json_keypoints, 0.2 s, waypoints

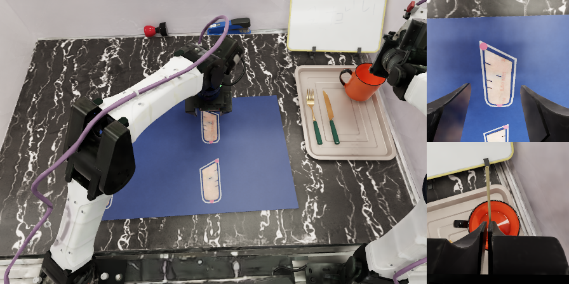R 525 -430 138, 83 -26 -49, -30 -95 0, 3. L 419 24 61, 40 3 -91, 5 -100 -1, 60. Camera 2 -1 702, 44 2 -90, 2 -100 -1
{"right": {"points": [424.8, -398.5, 196.9, 528.0, -418.9, 138.0, 521.1, -440.8, 137.9]}, "left": {"points": [371.1, 20.3, 170.3, 421.6, -15.9, 60.1, 417.3, 64.1, 60.9]}}

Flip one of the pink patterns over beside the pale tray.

{"right": {"points": [424.8, -402.1, 172.5, 527.8, -423.1, 113.8, 521.9, -442.2, 113.7]}, "left": {"points": [369.0, 20.7, 141.8, 419.9, -15.4, 31.8, 415.4, 64.2, 32.5]}}
